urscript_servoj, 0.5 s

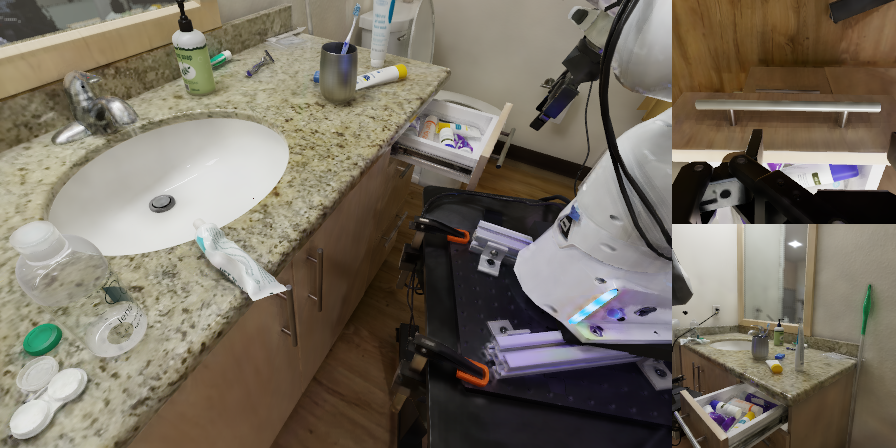R joints -76 5 -21 -153 45 156 -118, 413 -35 8, 10 24 -97, -94 35 -1, 88. Camera -339 295 355, 69 9 -71, 18 -98 4
servoj([-1.3216, 0.0818, -0.3579, -2.6774, 0.7773, 2.7285, -2.0659])
rq_move(0)

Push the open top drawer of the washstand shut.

servoj([-1.4405, 0.4110, -0.2497, -2.4852, 1.1501, 2.7456, -2.4529])
